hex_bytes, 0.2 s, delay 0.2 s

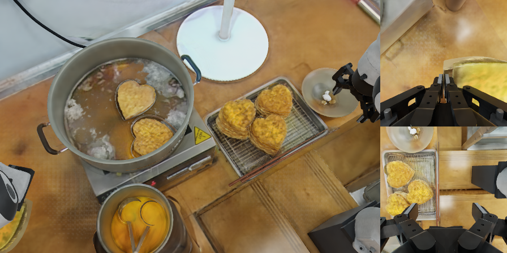R 404 756 384, 3 100 -3, 50 -4 -87, 85. L -445 850 172, -9 100 0, -18 -1 -98, 3. Camera 1182, 0 92 40, 100 0 0

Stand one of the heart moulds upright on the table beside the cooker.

80080080080080080000182280295C800800800FFF
